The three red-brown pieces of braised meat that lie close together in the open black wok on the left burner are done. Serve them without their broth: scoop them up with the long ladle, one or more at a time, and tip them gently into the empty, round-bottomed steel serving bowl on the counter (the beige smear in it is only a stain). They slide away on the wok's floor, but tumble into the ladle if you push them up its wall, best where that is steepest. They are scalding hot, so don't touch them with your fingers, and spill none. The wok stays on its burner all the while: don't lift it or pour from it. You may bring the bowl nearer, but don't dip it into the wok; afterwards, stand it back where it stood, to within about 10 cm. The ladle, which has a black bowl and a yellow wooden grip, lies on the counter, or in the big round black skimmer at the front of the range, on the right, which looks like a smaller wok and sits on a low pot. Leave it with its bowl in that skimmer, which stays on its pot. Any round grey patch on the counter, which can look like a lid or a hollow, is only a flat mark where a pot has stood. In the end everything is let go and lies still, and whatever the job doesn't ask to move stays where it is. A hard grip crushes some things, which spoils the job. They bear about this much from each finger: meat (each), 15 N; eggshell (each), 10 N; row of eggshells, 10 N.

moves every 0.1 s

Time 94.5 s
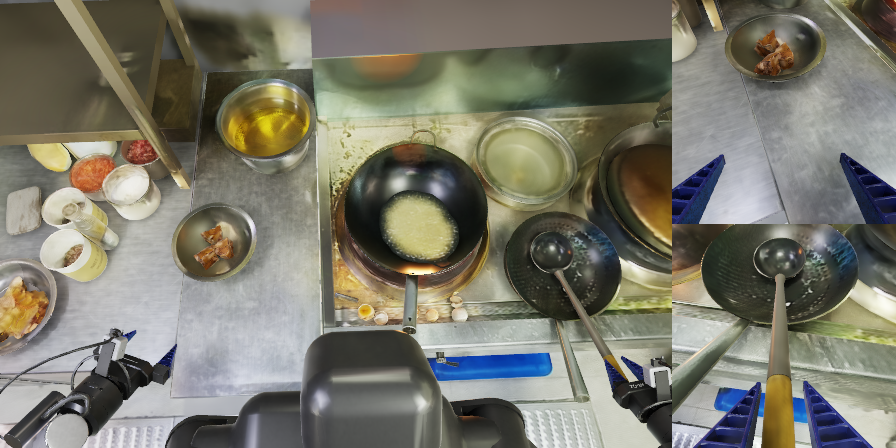C565 R666771283490558581598493518039e612712207 L397754294526559577595499469103e408701183

R500502498
R500502499
hold
hold
R500491499
R500482499
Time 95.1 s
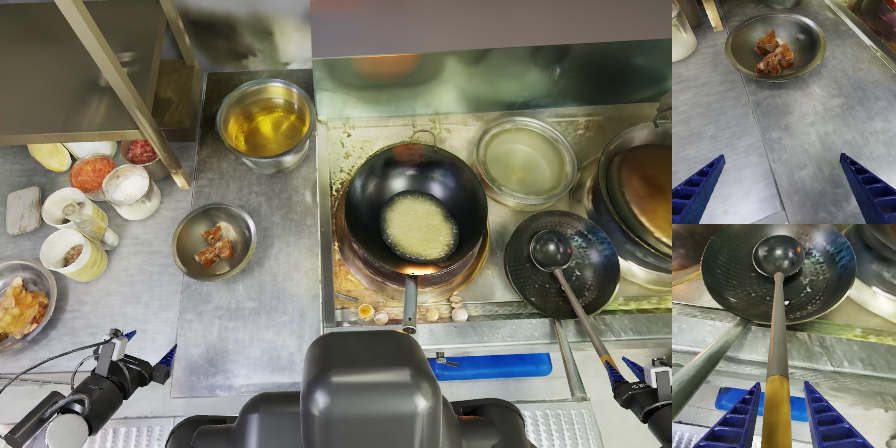C565 R666770282490558581598493517040e612711206 L397754294526559577595499469103e408701183

R500464500
R499452501
R499446501500499499539
R499448500500499499539
R499461500500499499540e505472490
